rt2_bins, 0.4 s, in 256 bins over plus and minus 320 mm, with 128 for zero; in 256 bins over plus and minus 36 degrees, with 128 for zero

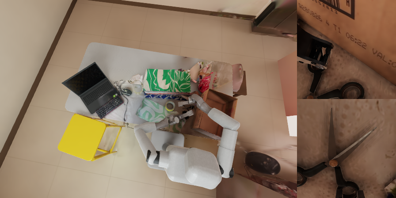R 494 -130 20, 2 -28 -96, 99 16 -2, 19. L 407 -99 15, 43 -70 -57, -85 -52 -1, 15. Camera 149 284 1251, 27 5 -96, 16 -99 0

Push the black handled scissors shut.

0 128 128 128 128 128 128 188 132 123 128 128 128 138 204
